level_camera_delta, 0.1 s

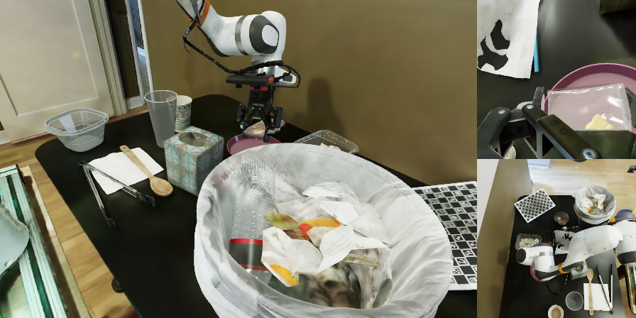R 69 413 723, -10 90 -42, -76 20 61, 74. Camera 498, 3 56 83, 100 -5 0

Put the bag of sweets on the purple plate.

R500541494501501500460
